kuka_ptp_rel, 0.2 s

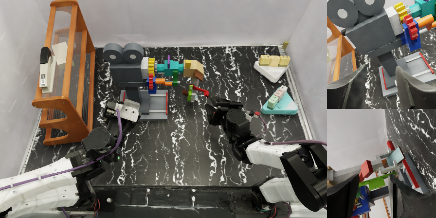R joints 28 77 18 42 17 107, 341 -148 129, 95 16 -28, -30 16 -94, 46. L joints -60 44 29 22 -50 26, 247 148 275, 98 -18 7, -15 -92 -37, 43. Camera -172 -4 921, 52 4 -85, 2 -100 -4

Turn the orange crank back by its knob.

R: PTP_REL {A1 1.26, A2 -6.41, A3 -2.07, A4 -4.38, A5 1.37, A6 0.30}
R: GRIP(46.4)
L: GRIP(43.6)
